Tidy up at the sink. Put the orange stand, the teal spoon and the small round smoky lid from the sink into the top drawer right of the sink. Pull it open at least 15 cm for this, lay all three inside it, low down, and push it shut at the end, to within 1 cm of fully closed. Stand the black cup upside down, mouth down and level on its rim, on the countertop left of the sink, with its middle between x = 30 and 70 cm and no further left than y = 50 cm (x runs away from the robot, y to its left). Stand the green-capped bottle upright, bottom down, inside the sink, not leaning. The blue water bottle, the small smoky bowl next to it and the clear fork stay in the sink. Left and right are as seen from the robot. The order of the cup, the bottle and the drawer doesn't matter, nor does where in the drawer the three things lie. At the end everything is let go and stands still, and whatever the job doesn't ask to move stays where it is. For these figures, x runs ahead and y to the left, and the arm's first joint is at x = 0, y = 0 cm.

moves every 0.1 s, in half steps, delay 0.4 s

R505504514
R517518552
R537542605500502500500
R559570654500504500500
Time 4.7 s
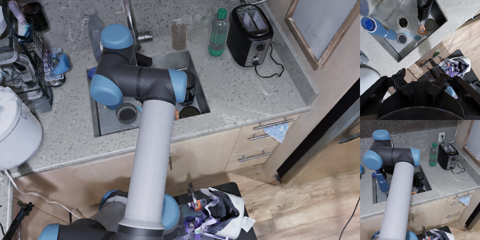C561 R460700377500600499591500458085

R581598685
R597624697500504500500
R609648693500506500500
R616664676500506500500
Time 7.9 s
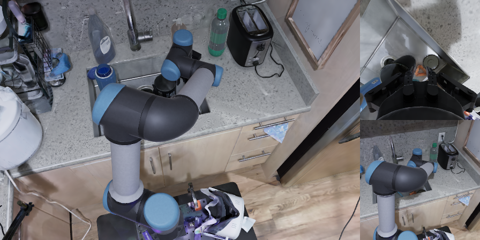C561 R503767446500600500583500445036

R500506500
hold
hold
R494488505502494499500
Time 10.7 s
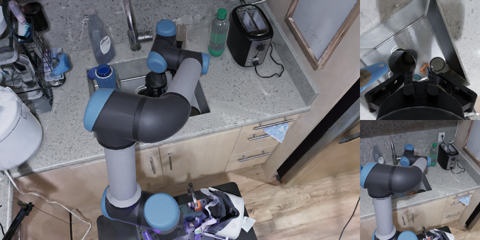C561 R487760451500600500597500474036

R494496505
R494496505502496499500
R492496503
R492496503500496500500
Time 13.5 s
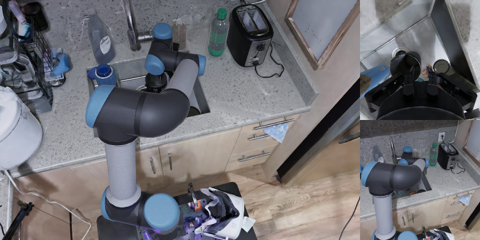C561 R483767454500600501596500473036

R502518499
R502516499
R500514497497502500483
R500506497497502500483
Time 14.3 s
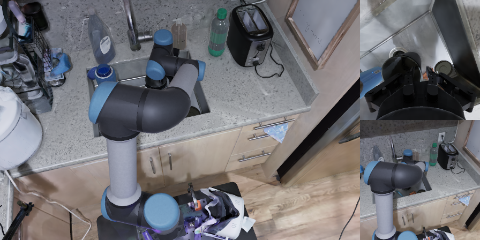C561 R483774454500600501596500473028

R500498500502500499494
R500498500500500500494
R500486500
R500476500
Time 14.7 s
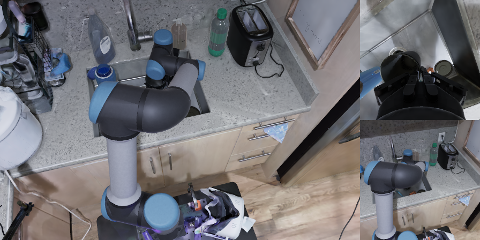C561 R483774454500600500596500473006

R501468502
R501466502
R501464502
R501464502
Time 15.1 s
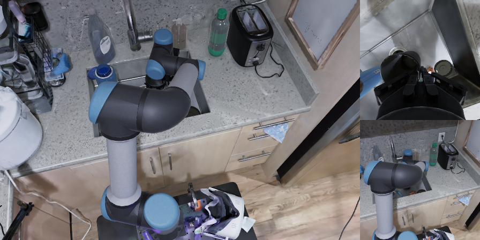C561 R483773454500600500596500473006

R501474502
R501486502
R501494502
R501494502
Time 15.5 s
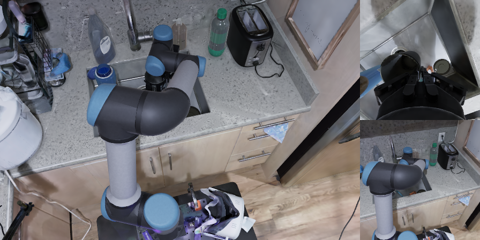C561 R483769454500600500596500473006

R501496502
R501496502
R501496502
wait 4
R486476488500502500494
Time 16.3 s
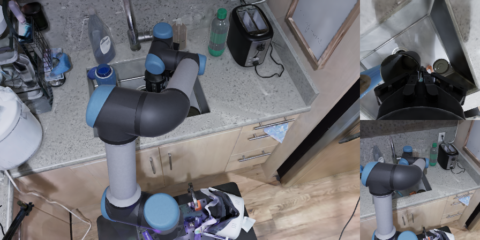C561 R484766454500600500596500473006

R452416451500508500494
R412350398500516500494
R391318354500522500494
R398336344500522500494
R431390379500516500494
R467452440498506501494
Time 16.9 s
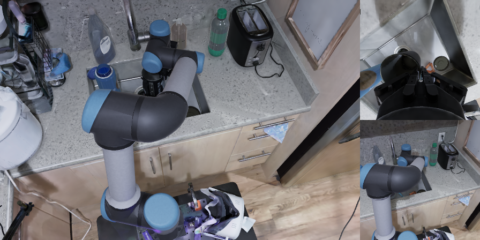C561 R479757449500600500595500470006

R491492482
R499506498
R499506498
R499506498
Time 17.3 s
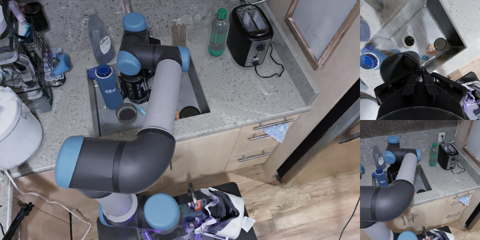C561 R463730425500600501591500459006

R499504498
R499504498
hold
R481502495
R435500477
R373498449
R323498413
R298496383
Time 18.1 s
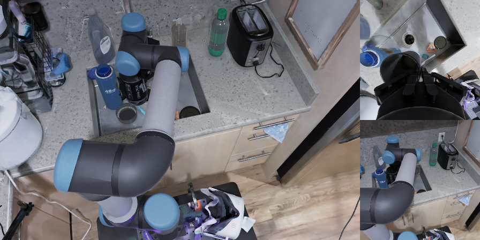C561 R463729424499600500591501459006

R297496355
R314496342
R346498344
R387498368
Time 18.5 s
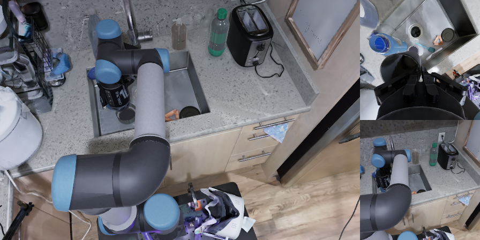C561 R439729413499600500591500459006

R432498411
R473498458
R494498489
hold
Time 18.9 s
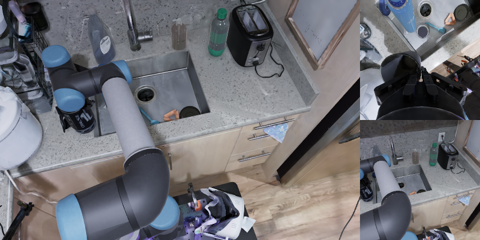C561 R407729386499600500591500459006

hold
hold
R502510499
R502520499
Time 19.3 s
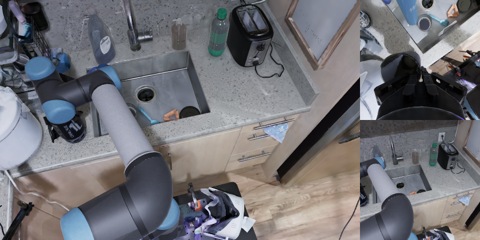C561 R400729378499600500591500459006

R500528500
R500526500
R500522500
R500516500
R500510503
R500506503
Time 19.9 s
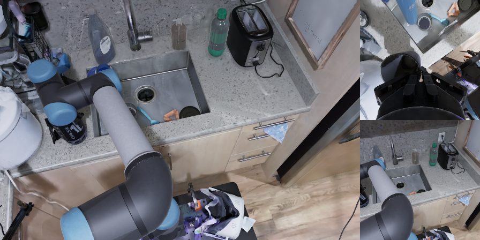C561 R401732378499600500591500459006

R500504500499498498523
R500502500499498498523
R500502500500500500523
R500500503502500499512
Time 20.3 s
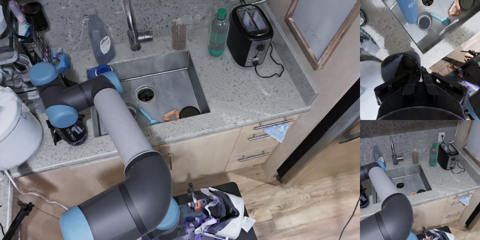C561 R401735378499600500591501459006

R500488500
R500476500
R500468500
R500468500
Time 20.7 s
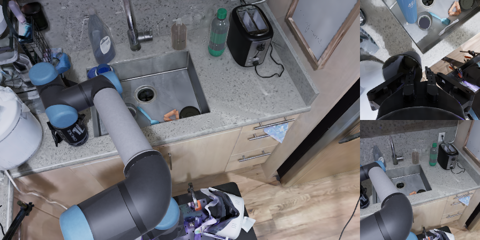C561 R401735378500600500591500459029

R500466500
R500466500
R499466498
R498466497504500502500
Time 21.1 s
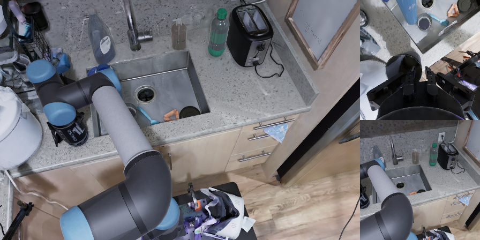C561 R401731378501600500592499460029

R495474494514496505500
R492482489522492506500
R488490484530488507500
R484494479536488508500
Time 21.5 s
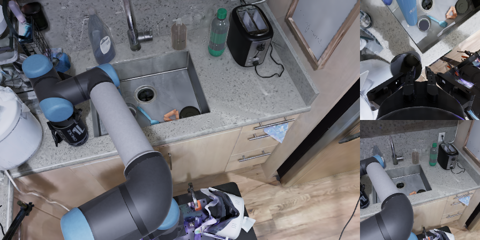C561 R401726378501600500592499460029

R483496478540486510500
R483498478542486508500
R483498481542486508500
R483498478542486508500
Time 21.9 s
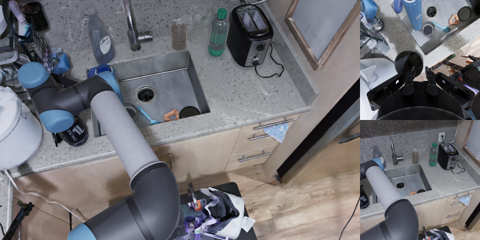C561 R399723376497599514593508465029

R483496478540486510500
R483496478540486510500
R483498478540486510500
R483498478542484508500
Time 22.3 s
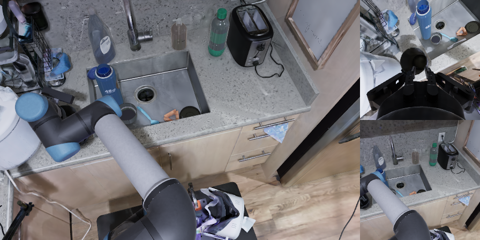C561 R396723373489591539595521477029

R485498477542484508500
R483498478542486508500
R483498478539486508500
R483498478538488507500
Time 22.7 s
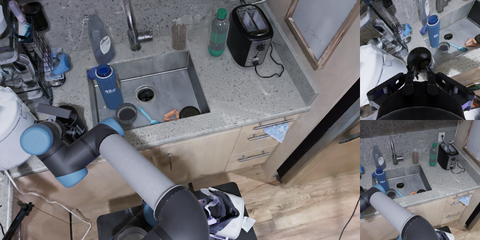C561 R392722369479578560595531493029

R491500484524490505500
R492500486524492505500
R490494487526490505500
R490496487526492505500
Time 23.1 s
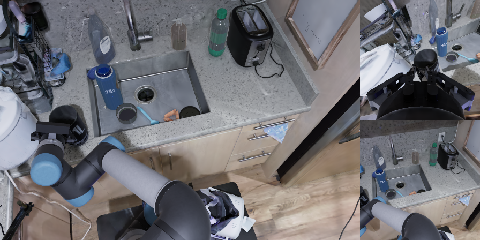C561 R389722366470561574593536508029

R492490489529490505500
R493484488533488507500
R491478484540486507500
R491478484539486508500
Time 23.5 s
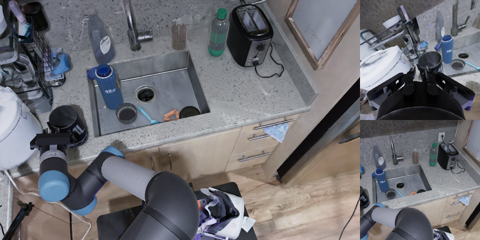C561 R387721363463543582590537522029

R489480486538486507500
R489482486536486508500
R492486489528490507500
R494492492521494504500
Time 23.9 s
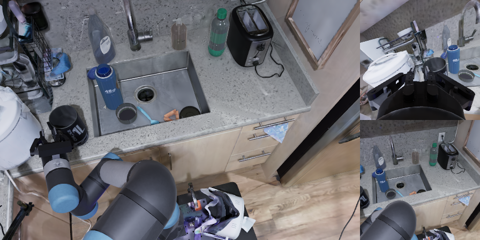C561 R386718361456526586587535534029

R499496496508498501500
hold
hold
hold
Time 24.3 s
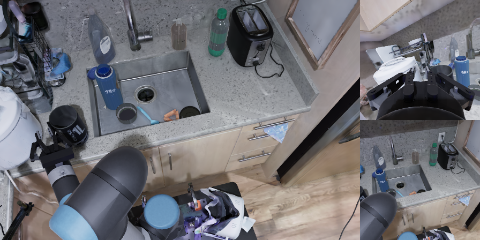C561 R384713358448502585582530549029

R498508501
R494530505
R487560510
R484590509
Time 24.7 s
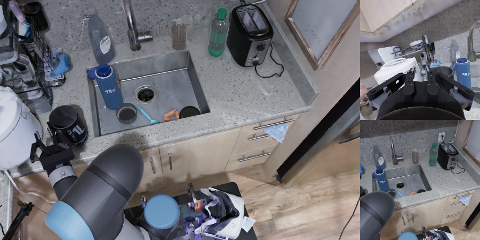C561 R384713358447500585581529550029

R489608508
R497618502
R503616498
R510604493
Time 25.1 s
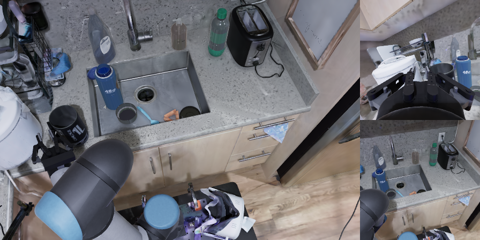C561 R382720359447500585581529551029

R513584490
R512554493
R505524496
R500504500
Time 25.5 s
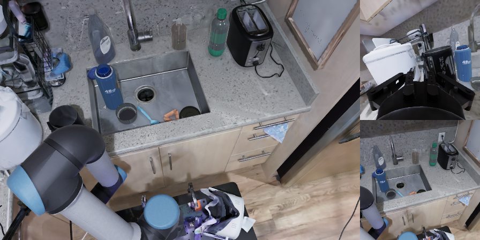C561 R382741359447500585581529551029

hold
hold
hold
R493500510500496500500
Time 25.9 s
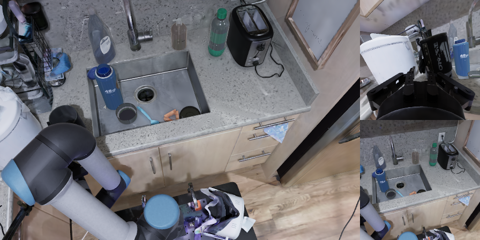C561 R384750358447500585581529551029

R486500518
R484500525500494500500
R483500523
R484498525
R483498523
R491498517
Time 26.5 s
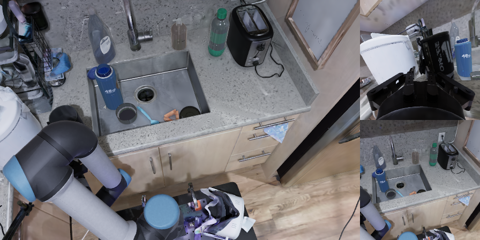C561 R382750360446500584580529552029

R491500514
R489498516
R489498516
R492498513
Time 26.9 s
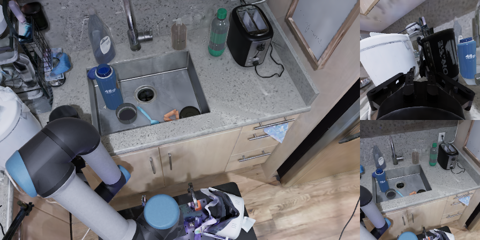C561 R379750364445500583580529553029

R493500510
R494498509500500500471
R496498505500500500471
R498498501500500500471
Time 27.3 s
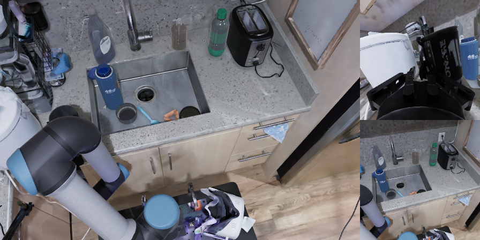C561 R378750366445500583580529553029

R500498500500500500487
R500498500500500500487
R500498500500500500487
hold
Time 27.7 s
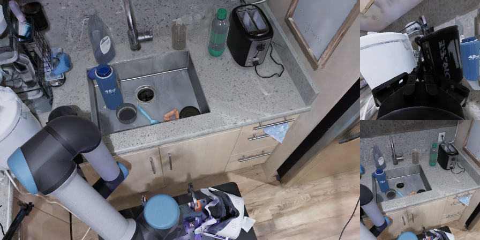C561 R377750368445500583580529553013

hold
R500488500
R500480500
R500472500
R502474499
R502474499
R502474499
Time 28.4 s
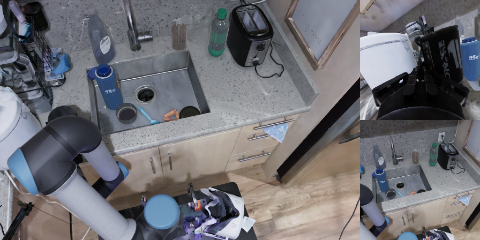C561 R377749368445500583580529553013

R500484500
R502492499
hold
hold
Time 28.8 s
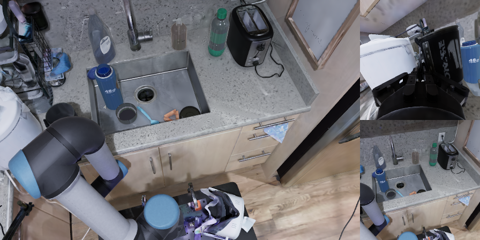C561 R377744368445500583580529553013

R506502505506502491490
R514502509511504482490
R522504513515506471490
R527504515516508465490
R529504518518510461490
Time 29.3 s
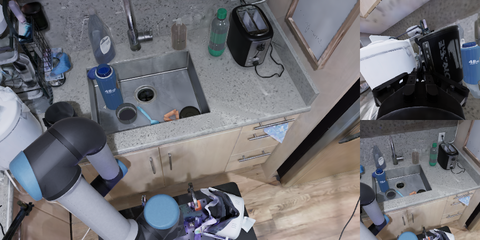C561 R377742368445500583580528553013

R529502518520510460490
R529504518520508460490
R529502518518508461490
R530504520518508461490
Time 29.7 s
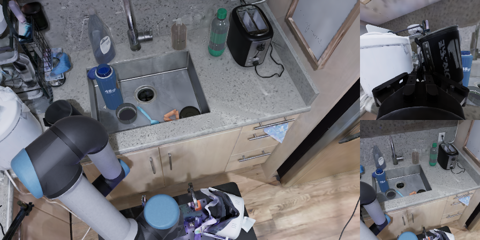C561 R380743370448502585585508552013

R529502518519510463490
R529504518521510461490
R529504518519510463490
R530504520518508461490
